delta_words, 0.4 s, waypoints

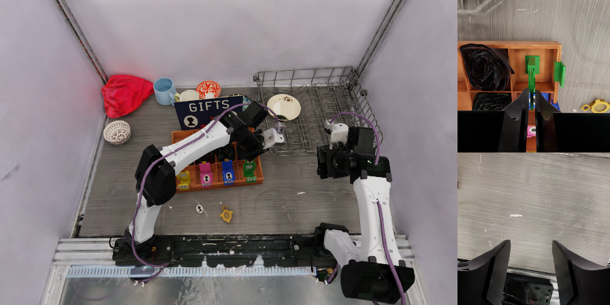R 306 782 382, -10 83 55, 98 -1 19, 48. L 67 833 456, 46 88 6, 11 1 -99, 3. Camera 978, -2 87 50, 100 2 0

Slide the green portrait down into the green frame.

R open 1 L left 1 down 3 away 1 tipnear 1 close 3
